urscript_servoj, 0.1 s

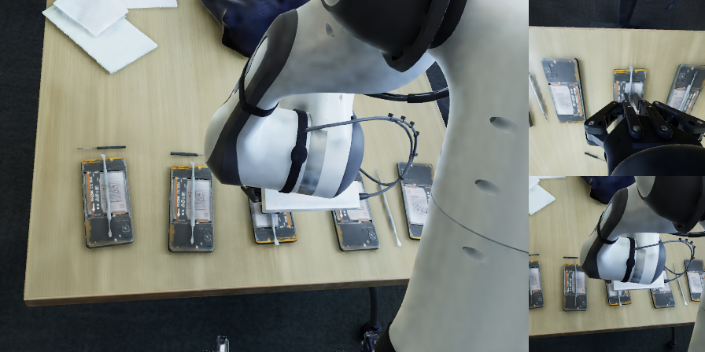R joints 3 35 -1 -140 11 175 -13, 452 -4 21, 0 1 -100, -6 100 1, 18. Camera -32 211 850, 53 -21 -82, -9 -98 19
servoj([0.0461, 0.6061, -0.0206, -2.4503, 0.1866, 3.0469, -0.2353])
rq_move(202)

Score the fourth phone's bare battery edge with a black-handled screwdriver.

servoj([0.0504, 0.5987, -0.0239, -2.4496, 0.1862, 3.0377, -0.2329])
rq_move(204)
